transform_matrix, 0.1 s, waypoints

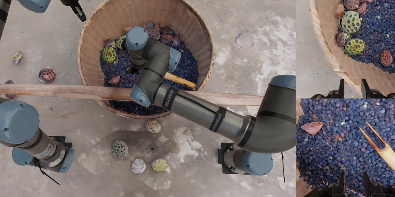R 401 8 430, 1 2 -100, 47 -88 -2, 32. L 601 273 561, 3 -1 -100, -81 -58 -2, 29. Camera 61 -68 1307, 23 4 -97, 4 -100 -3
right matrix: 0.885 0.466 0.014 0.401 0.466 -0.885 0.025 0.008 0.024 -0.015 -1.000 0.430; gripper: 0.032
left matrix: 0.583 -0.812 0.031 0.601 -0.812 -0.583 -0.011 0.273 0.027 -0.019 -0.999 0.561; gripper: 0.029

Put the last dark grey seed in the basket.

right matrix: 0.858 0.514 0.016 0.309 0.513 -0.858 0.030 0.014 0.029 -0.018 -0.999 0.502
left matrix: 0.583 -0.812 0.031 0.601 -0.812 -0.583 -0.006 0.273 0.023 -0.022 -1.000 0.562; gripper: 0.030
